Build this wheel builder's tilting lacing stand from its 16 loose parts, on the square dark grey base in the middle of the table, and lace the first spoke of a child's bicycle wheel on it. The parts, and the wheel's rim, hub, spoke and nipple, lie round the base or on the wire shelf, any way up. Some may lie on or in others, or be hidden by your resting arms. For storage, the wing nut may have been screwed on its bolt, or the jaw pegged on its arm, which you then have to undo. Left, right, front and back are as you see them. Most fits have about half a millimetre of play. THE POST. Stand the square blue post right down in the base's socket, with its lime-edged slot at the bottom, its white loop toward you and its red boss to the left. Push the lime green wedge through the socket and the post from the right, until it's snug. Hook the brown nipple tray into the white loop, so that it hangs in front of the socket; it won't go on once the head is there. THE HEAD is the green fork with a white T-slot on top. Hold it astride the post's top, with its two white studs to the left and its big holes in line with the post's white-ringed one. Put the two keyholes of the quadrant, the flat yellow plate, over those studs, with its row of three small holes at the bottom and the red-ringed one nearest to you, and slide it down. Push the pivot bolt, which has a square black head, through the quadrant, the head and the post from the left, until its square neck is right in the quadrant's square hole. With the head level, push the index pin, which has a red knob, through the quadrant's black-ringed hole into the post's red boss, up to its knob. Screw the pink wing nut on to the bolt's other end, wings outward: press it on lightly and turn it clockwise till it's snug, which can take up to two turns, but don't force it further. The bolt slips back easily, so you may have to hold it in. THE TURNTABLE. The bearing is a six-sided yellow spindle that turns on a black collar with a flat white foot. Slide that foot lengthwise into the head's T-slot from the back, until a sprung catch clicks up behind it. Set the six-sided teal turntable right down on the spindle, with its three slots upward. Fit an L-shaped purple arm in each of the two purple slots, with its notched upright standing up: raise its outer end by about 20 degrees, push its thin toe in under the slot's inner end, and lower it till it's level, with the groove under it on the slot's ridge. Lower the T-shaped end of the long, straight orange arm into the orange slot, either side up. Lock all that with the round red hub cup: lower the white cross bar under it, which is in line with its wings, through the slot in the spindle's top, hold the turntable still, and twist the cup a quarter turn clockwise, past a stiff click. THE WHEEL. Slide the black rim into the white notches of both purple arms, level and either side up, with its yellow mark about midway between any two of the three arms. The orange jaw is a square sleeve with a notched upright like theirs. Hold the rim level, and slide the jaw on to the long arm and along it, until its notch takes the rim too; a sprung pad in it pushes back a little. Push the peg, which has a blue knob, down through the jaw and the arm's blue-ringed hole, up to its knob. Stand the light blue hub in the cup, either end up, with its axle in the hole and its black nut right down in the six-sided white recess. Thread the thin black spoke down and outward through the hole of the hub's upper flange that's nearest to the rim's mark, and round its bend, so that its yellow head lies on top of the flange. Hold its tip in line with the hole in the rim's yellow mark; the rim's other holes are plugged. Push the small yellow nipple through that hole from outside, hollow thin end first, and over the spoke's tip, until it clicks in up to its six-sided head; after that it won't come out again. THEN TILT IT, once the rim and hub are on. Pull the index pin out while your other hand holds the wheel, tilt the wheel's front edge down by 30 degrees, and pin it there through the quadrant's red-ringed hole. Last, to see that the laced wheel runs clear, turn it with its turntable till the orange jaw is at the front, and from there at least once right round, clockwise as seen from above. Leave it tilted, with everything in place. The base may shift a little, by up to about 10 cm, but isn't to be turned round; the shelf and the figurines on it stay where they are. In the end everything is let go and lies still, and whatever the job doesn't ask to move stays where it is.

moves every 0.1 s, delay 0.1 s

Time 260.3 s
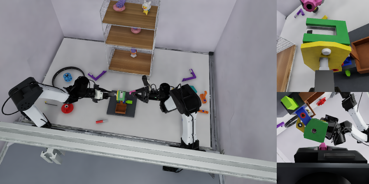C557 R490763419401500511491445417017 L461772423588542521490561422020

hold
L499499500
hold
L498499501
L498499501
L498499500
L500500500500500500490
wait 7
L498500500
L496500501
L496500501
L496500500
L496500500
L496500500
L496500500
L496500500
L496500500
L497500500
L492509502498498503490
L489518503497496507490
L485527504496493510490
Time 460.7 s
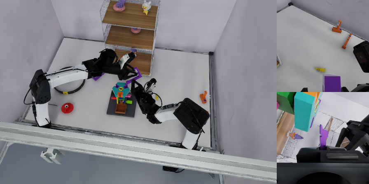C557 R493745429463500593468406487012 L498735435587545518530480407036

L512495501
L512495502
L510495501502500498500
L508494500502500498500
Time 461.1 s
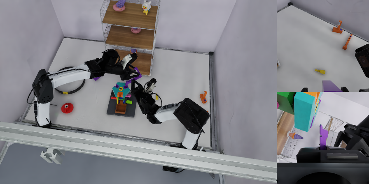C557 R493745429463500593468406487012 L501736436587545518530481406036

L505493499502500498500
L504491499502500498500
L503491500502500498500
L503492500502500498500
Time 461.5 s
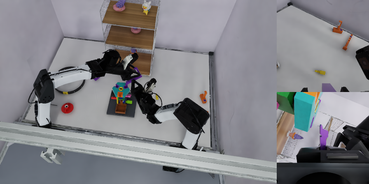C557 R493745429463500593468406487012 L502736436587545519530481406036

L502496500
hold
hold
L500499500501500499464
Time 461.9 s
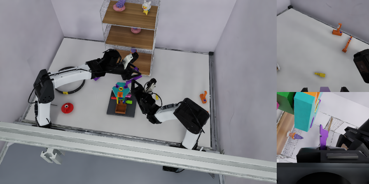C557 R493745429463500593468406487012 L502735436588544519530482406036

L500500500500500500464
L500501500500500500481
L500501500500500500488
L499501500500500500488
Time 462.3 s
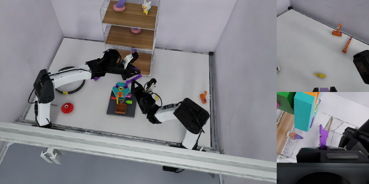C557 R493745429463500593468406487012 L502734436588543519529482406012

L500501500500500500488
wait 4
R500501500500499500523 L499501501501499500490
R500501500500499501523 L499501502
R499500503500499501521 L499501503505497502490
R498502505499500501500 L498502502508496504490
R497503507 L499502499510495505490
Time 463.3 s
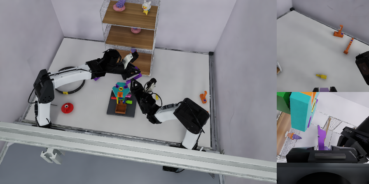C557 R493744429463498593469406486033 L502734436588543522531484406012

R497504509498500501500 L499502497511496505490
R498507508 L498501496511496505490
R498506507 L498500494511497505490
R499505505 L497499493507499504490
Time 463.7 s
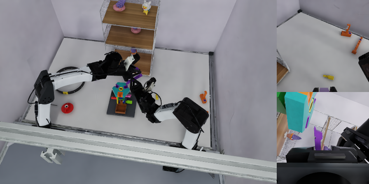C557 R493744430463498593471405487034 L503735436584544531537495407012

R498503504 L497498493504501503490
R498503504 L496498495
R498503504 L496498494
R498503503 L496498494
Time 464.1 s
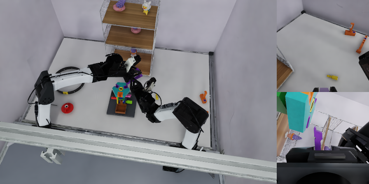C557 R493744431463499593471405487034 L504735436583544533538499407012

R499503502 L496498494
R499503501 L496498494
R500503500 L496498494
R500502500 L496498494
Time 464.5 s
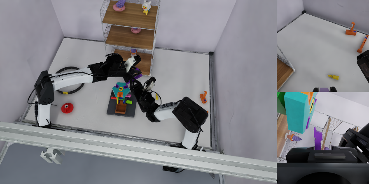C557 R492744431462499593471405487034 L503735436583545534537500407012

R502502500 L497498495
R502503500 L498497498
R502503500 L499496501
R502503500 L500496502
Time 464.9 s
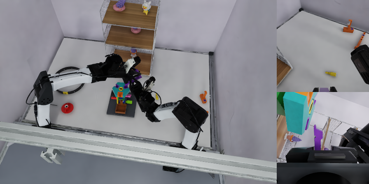C557 R491744431462499592471405487034 L503736434583546531536499407012

R502503500 L500495503
R502503500 L500496503
R502503500 L500496503
R502503500 L500496502
R502503500 L501496502
R502503500 L501496501
R502503500 L501497501
R501503500 L501497501
R501503500 L501497502
R502503500 L501497502
R502503500 L501497501
R501503500 L501497501
R501502500 L501497501
R501502500 L501497501
R500502499500500499466 L501497500
R500502499500500499466 L501498500
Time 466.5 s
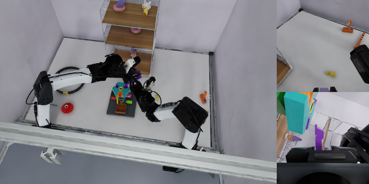C557 R492745432462499593471405488026 L503735434583546531535499406012

R499499499500500500482
R498496499501499502489
R498496499501499502489
R498496499501499502489
R498496499
R498496499
R498497499
R498497499
R498497499
R499497499
R499497499
R500497500
R500497500
R500497500
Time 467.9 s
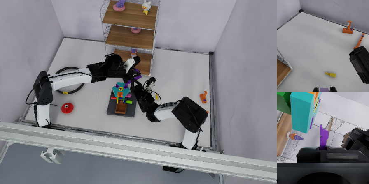C557 R492746432463500593469406488012 L503735434583545531535500406012

R500497499
R500497500
R501497500
R500497500
R500497500
R500498500
R500498500
R500498500
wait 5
L500502500500500500516
L499502500500500500516
L486499495499500502514
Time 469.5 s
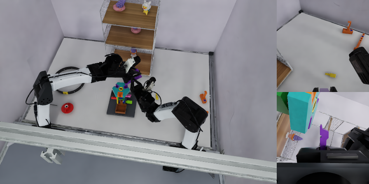C557 R492745432463498593472405487012 L503734434584544531535500406019

R500504500499500495490 L471499489498500504500
R500507500499500493490 L467500486497500505500
R500507500499501493490 L456505482496500508500
R500506500499501493490 L452512482496499511500
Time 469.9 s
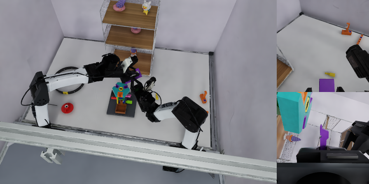C557 R492744432463497593475404487012 L498729431585542532535500406027

R500506500499501494490 L450526482494499515500
R501504501499501496490 L449538483493499518500
L450544483492499520500
L452547485493499520500
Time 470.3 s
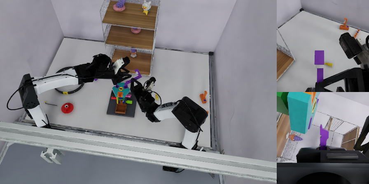C557 R492746432463500593471405488012 L488729426583547531535499406027

R500497500 L451548484493500520500
R500496500 L452546485494500519500
R501495500 L454543485494500519500
R500496500 L463536489495500516500
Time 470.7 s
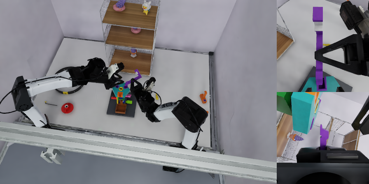C557 R492746432463501593469405488012 L477737422576558528536499407027

R500496500 L466534490495500515500
R500498500 L468534490496500514500
R500498501 L467535490496499514500
R500498501 L469531491496500513500
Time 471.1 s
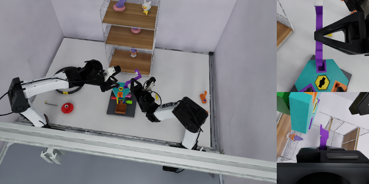C557 R492746431463500593470405488012 L473740420573562527536499407027

R500498501 L472528492497499512500
R500498501 L474528493497500512500
R500498501 L474529493497500512500
L474529493496500512500
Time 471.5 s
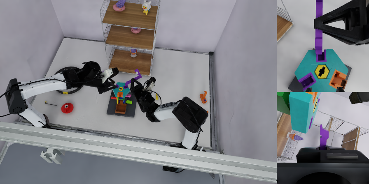C557 R492746431463500593470405488012 L470742418571565527536499407027

R500498501 L474528493496500511500
L476526494497500511500
L479524495497500510500
L481523495497500510500
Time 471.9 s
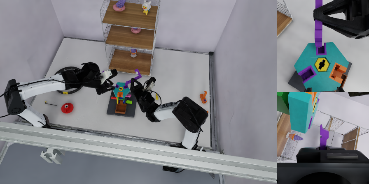C557 R492745432463500593470405488012 L468744417570566526536499407027

L482523496497500509500
L482523496497500509500
L482522496497500509500
L484520496498500508500
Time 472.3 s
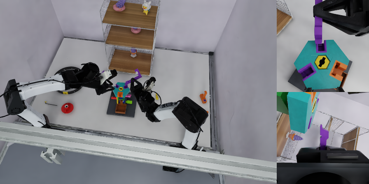C557 R492745432463500593470405488012 L466745417569568526536499407027

L489513497498500506500
L494507498499500503500
L498502500
hold
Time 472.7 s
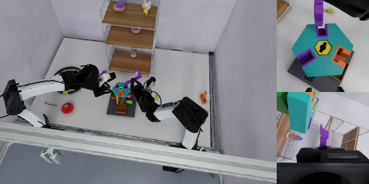C557 R492745432463500593470405488012 L463749416564573524536499407027

hold
hold
R499500498503495498490
R498499497506491496490
R498503496505492496490
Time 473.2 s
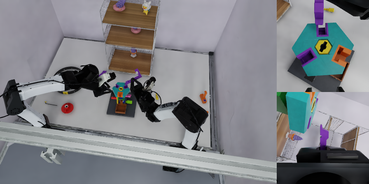C557 R492744431462499593471405487012 L463749416564573524536499407027

R501511498503495495490
R502519497500497495490
R503525498498499494490
R503527499497499493490
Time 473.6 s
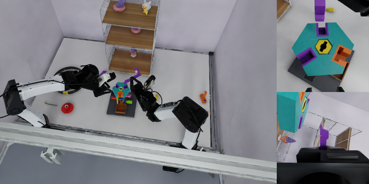C557 R491741431458493591474405481012 L463750416564573524536499407027

R503526499497499493490
R504524499497499493490
R504522499497499494490
R504523499497500493490
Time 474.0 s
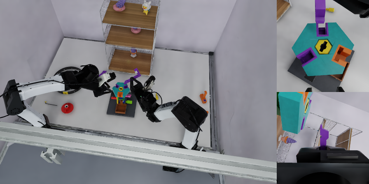C557 R491742431458493590474405481012 L463750416564573524536499407027

R504522500497500493490
R503520500498500494490
R502513500499500496490
R500506500
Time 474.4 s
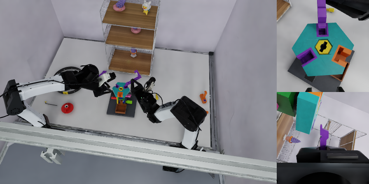C557 R492747431458497591469406483012 L463749416564573524536499407027

hold
R500496500
R500497500
R500498500
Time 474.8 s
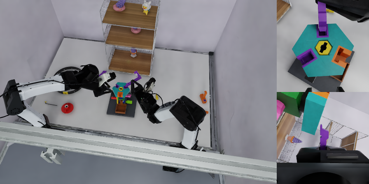C557 R492748431458498590468407483012 L463749416565572524536499407027

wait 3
R500500500
R500501500
R499502500
R499503501
R499505501
